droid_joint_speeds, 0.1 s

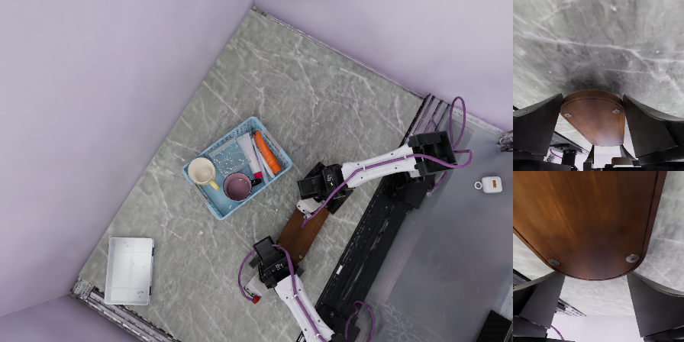R joints 43 102 62 -53 -1 -36, 203 -142 23, -4 -2 -100, 98 -20 -4, 88. L joints -29 94 53 -51 -1 -107, 219 147 27, -1 1 -100, 98 -20 -1, 88. Camera 337 130 1233, 8 -15 -99, -86 -50 1

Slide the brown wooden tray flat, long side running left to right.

[0.01, 0.00, 0.00, 0.00, 0.00, 0.00, 0.00, -0.01, 0.00, 0.00, 0.00, 0.00, -0.01, 0.00]
